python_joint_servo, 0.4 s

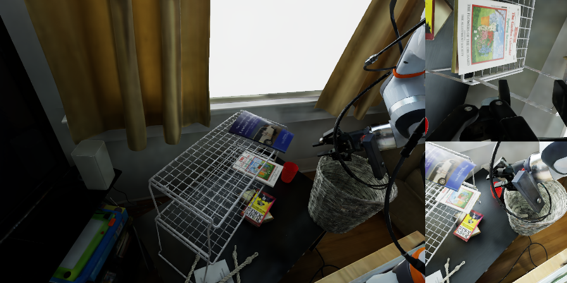R joints 18 25 -56 -144 92 109 -66, 439 -145 387, 57 55 -61, 43 43 79, 43. Camera 24 455 868, 73 -31 -61, -35 -94 5
arm.servo_j([0.307, 0.429, -0.981, -2.521, 1.599, 1.905, -1.145])
arm.gripper.move(0.043)

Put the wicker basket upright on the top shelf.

arm.servo_j([0.513, 0.443, -1.060, -2.419, 1.335, 2.212, -0.869])
